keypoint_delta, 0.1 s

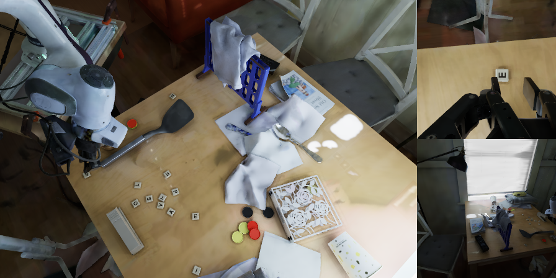R -371 764 298, -39 89 -23, -53 -1 85, 35. Camera 820, 0 89 45, 100 0 0

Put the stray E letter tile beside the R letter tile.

R499501499498501503502501496
